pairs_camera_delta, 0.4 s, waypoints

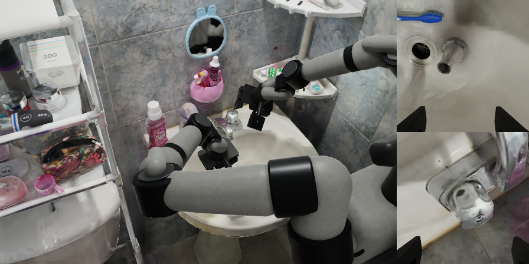R 152 -73 1167, -37 36 86, -92 -30 -26, 65. L 61 112 1078, 6 59 80, -88 40 -24, 48. Camera 891, 0 -69 -72

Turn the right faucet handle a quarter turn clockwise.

R: position x=-6 y=-4 z=-1 rotation rx=+0.7 ry=-0.5 rz=-1.4 grip=+1 | L: position x=+2 y=-1 z=-10 rotation rx=-1.0 ry=+0.8 rz=+0.0 grip=+2
